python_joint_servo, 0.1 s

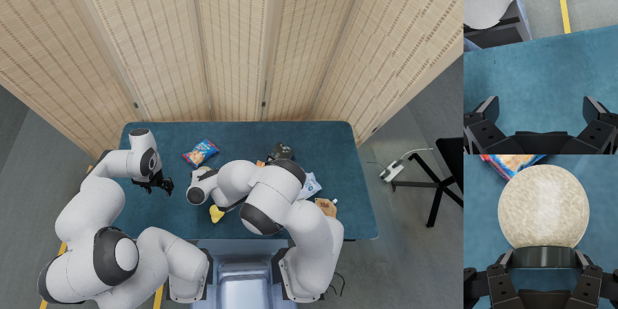R joints 62 25 -11 -128 -70 161 71, 371 192 59, 50 3 -87, 6 -100 0, 56. L joints -26 -30 45 -153 25 107 145, 269 369 209, -36 -1 -93, 17 98 -8, 85. Camera -122 25 1242, 49 2 -87, 0 -100 -2
right.servo_j([1.087, 0.442, -0.191, -2.238, -1.221, 2.811, 1.233])
right.gripper.move(0.056)
left.servo_j([-0.453, -0.524, 0.790, -2.673, 0.442, 1.864, 2.522])
left.gripper.move(0.085)

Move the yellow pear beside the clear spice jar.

right.servo_j([1.083, 0.432, -0.187, -2.239, -1.204, 2.807, 1.215])
right.gripper.move(0.039)
